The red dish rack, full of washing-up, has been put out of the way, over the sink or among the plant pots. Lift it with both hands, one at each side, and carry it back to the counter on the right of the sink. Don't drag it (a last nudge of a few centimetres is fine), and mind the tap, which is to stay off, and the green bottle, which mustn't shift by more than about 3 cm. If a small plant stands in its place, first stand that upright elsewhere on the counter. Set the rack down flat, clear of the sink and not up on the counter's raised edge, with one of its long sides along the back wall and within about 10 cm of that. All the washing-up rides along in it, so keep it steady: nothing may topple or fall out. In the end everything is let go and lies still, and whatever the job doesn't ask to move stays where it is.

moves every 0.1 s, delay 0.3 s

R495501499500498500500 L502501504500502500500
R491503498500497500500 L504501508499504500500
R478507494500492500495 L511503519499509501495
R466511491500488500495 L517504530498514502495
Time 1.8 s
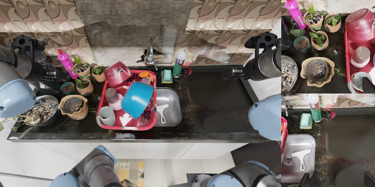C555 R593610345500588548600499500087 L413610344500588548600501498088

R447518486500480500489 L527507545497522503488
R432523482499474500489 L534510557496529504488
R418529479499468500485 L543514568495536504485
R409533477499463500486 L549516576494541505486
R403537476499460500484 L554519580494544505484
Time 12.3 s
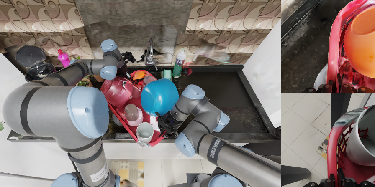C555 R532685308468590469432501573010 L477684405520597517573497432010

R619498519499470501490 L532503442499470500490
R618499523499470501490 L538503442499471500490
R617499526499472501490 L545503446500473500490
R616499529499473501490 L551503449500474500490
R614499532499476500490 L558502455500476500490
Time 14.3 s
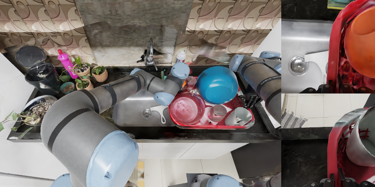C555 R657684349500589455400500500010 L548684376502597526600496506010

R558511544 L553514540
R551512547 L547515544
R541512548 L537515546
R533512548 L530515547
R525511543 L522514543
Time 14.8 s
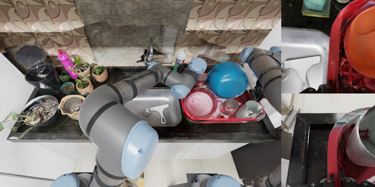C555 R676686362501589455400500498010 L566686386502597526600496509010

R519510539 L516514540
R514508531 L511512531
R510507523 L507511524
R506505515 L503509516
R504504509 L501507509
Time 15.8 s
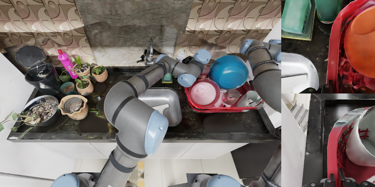C555 R684690380501589455400500498010 L575690403501597526600496509010

R502501499 L499504500
R502500499 L499503500
hold
hold
hold
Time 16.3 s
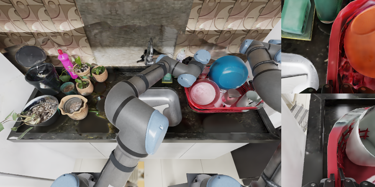C555 R685691380501589454400500498010 L575691403501597525600497509010

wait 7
R502502499 L499500500
R502505499 L499502500
R502507499 L499505500
R502510499 L499507500
R501510499 L499508500
R501510499 L499508501
R501507499 L499506501
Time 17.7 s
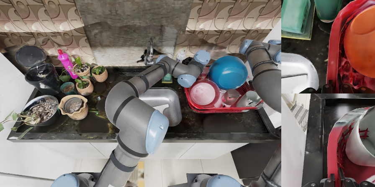C555 R685692380501589454400500498010 L575693403501597525600497509010

R501505499 L499503501
R501503499
R501502498
R501501498
R501501498
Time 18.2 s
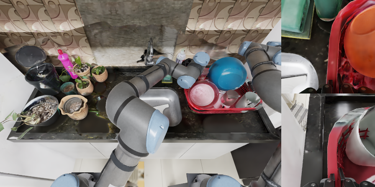C555 R685694380501589455400500498010 L575694403501597525600497509010

R501501498
R501501498
R501501498
R501501498
R501501498
R501501499
hold
R501501499500500500525 L499500500501500500522
R501501499500500500525 L499500500501500500522
R501500499500500500525 L499500500501500500522
R501500499500500500525 L499499500501499500522
R500500499500500500517 L500498499500500500510
L501498499
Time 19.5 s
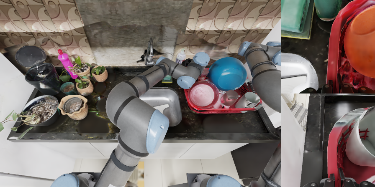C555 R685694380501589454400500498018 L575695404501597525600497509021

L501498499
L501498499
hold
hold
hold
hold
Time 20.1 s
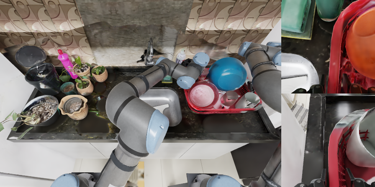C555 R685694380501589454400500498034 L575695404500597525600497509031

hold
R500498502 L500498499
R500496503 L500496498
R500490506 L499488496
R500484509 L499481494
R499476512 L499470492
R498469515 L499461489
R497459513 L500450486
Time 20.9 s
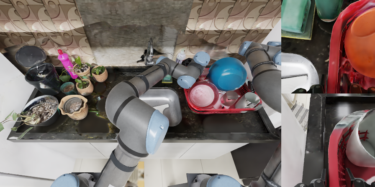C555 R685692380501589455400500498034 L575693403500597526600497509031

R496450512 L500442482
R495441506 L502434478
R493435502 L503429474
R493434499 L504430473
R493434497 L505433473
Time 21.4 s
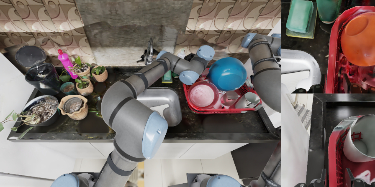C555 R685680384501589455400500498034 L575679399501597525600497509031

R494446497 L504446477
R494458497 L504457482
R496472498 L502472488
R497483499 L501483493
R498491500 L500491496
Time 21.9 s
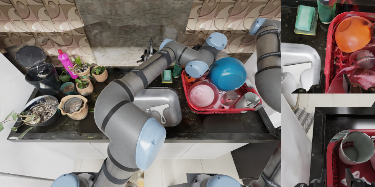C555 R683662383501589454400500498034 L577659392501597525600497509031

R498496500 L500496498
R499498501
hold
hold
hold
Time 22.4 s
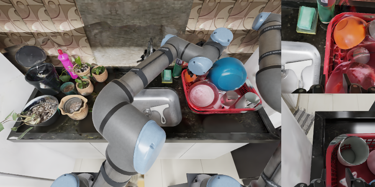C555 R683658383501589454400500498034 L577655390501597525600497509031

hold
hold
hold
hold
hold
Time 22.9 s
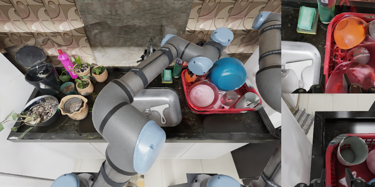C555 R682657383501589455400500498034 L577655390500597525600497509031

hold
hold
hold
hold
hold
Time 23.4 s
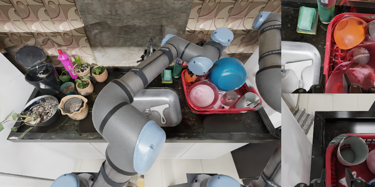C555 R682658383501589454400500498034 L577655390501597526600497509031

hold
hold
hold
hold
hold
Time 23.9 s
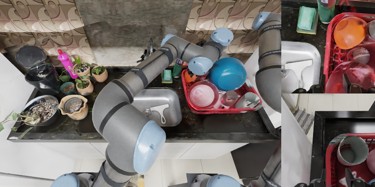C555 R682658383501589454400500498034 L577655390501597526600497509031

done
